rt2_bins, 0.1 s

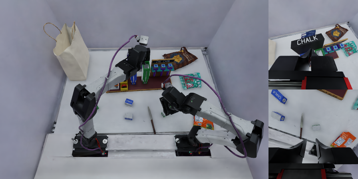R 150 -150 154, 44 19 -88, 38 -93 -1, 35. L 446 0 277, 91 -20 -35, -22 -98 -2, 0. Camera -171 40 954, 49 0 -87, -1 -100 0

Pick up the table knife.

0 124 136 122 129 123 123 146 126 128 128 128 128 128 255
